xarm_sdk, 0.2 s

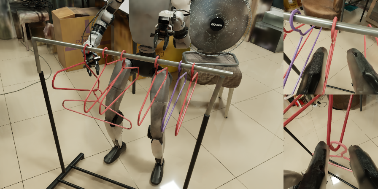R 288 -154 737, 70 61 -37, 55 -79 -27, 26. L 282 162 938, 89 23 -40, 27 -96 5, 27. Camera 1146 467 1317, -77 -33 -55, -42 91 5
right.set_servo_cartesian([288.4, -153.7, 737.3, -143.8, -62.4, 1.6])
right.set_gripper_position(278)
left.set_servo_cartesian([282.2, 161.8, 938.3, 173.4, -66.4, 21.7])
left.set_gripper_position(286)

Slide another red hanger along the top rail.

right.set_servo_cartesian([290.5, -147.8, 745.3, -130.3, -64.4, -11.4])
right.set_gripper_position(284)
left.set_servo_cartesian([282.2, 161.5, 938.2, 173.3, -66.4, 21.7])
left.set_gripper_position(294)
